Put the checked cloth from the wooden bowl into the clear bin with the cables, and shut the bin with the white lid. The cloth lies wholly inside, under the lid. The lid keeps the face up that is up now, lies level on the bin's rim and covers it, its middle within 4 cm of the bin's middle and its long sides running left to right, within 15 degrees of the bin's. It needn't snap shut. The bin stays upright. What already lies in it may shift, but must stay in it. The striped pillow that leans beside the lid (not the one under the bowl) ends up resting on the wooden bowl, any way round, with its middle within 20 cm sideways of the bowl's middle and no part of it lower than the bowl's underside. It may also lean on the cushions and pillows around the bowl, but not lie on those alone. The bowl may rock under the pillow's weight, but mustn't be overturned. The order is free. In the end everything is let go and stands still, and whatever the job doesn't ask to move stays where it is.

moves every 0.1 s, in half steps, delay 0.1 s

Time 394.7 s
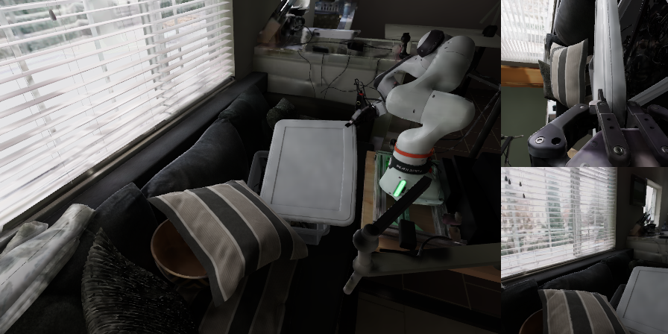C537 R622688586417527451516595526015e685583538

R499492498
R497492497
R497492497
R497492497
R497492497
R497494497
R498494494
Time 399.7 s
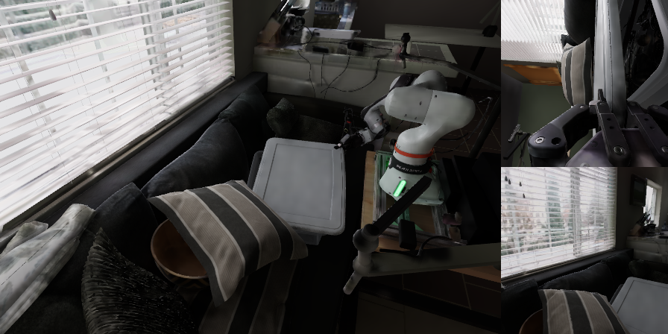C537 R612721584416503445500600507015e674628545

R490532495492498501490e460546499
R487530494494498500490
R489526493
R491522492
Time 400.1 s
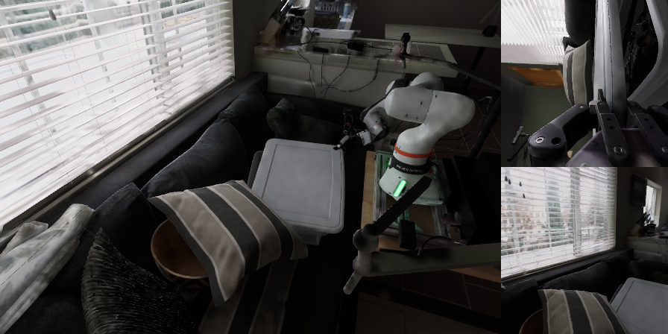C537 R612723584416502446500600504015e671631546

R495518491
R497518491
R494518489
R494518489
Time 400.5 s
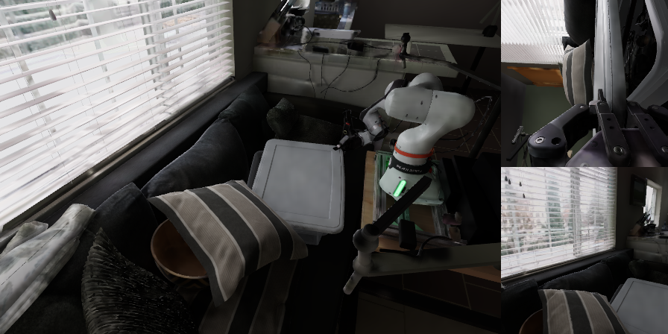C537 R611723584416502446499600504015e670632546

R494514494
R497508499
hold
R503496503
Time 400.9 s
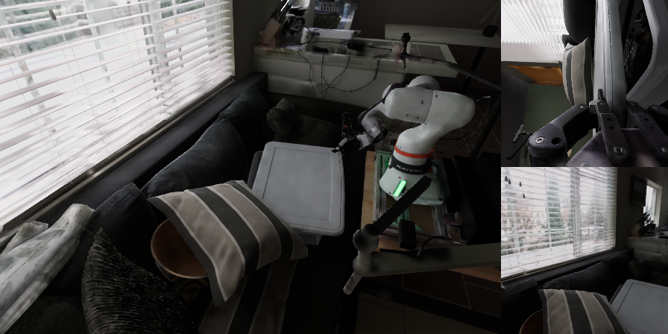C537 R610726583417501445499600503015e668635545

R503494503
R503496501
R501496497
R501496497
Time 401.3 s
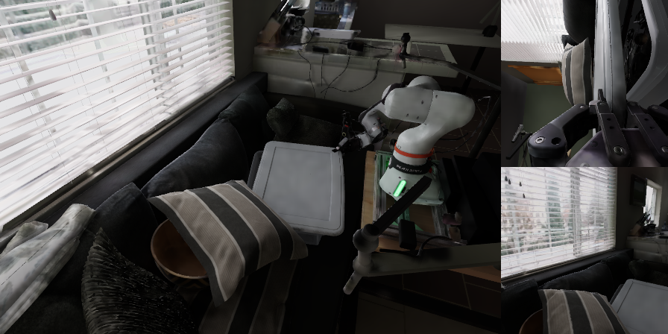C537 R611726584417501445499600503015e668636545

R499496498
R499496498
R499496498
R499496498
R500508500499500496490
R498518501498500494490
R497528503499500490490
R495538504498500488490
R494546506499500485490
R491552510501500485490
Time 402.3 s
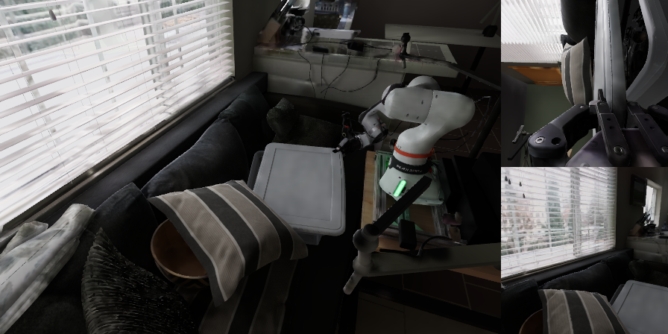C537 R611727583417502444501600502015e668636545

R491548510504500486490
R493548511506500487490e471518501
R496550512508500487490e472512503
R496550512510500486490
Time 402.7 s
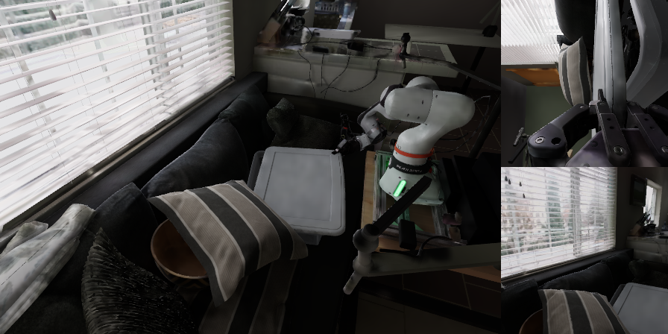C537 R610729583417504444505600499015e667637545

R498550511514500485490
R499552511516498484490
R501554510516498484490
R501552508519498481525
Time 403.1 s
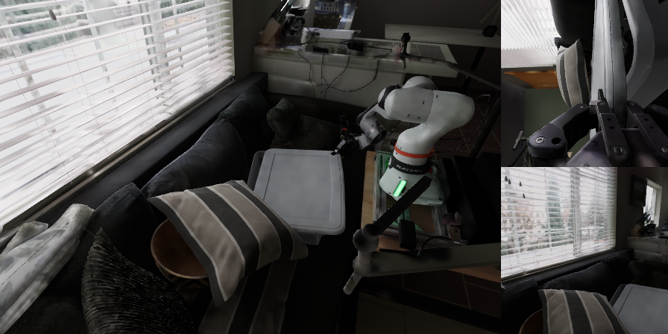C537 R610730583417505445506600499015e665637545

R503550508520498478525
R503546508519498481525
R504536507518496483516
R504532507514496487507
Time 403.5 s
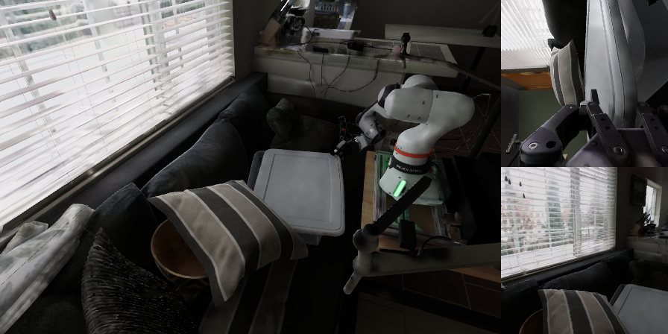C537 R609733584417509445510599501037e665635546

R506534506514498487500
R506536506515498489500
R506532504513498489500
R506522504510498492500
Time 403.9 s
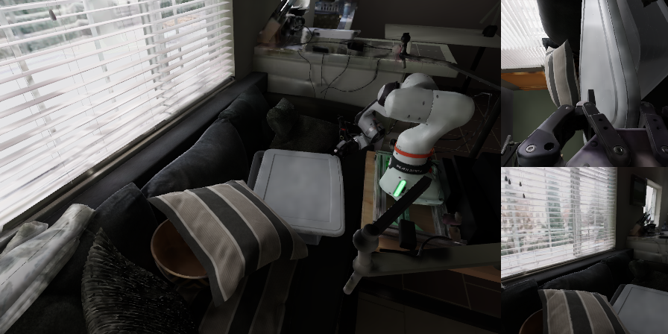C537 R609735584417513445513599504041e664633547

R503514503506498494500
R503508501
R503506497
R503506495
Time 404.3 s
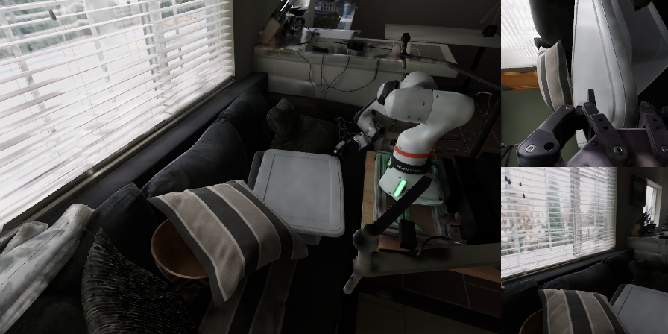C537 R610736585418518446516598508041e664632548

R501506496
R499504498
hold
R518502511501502497500
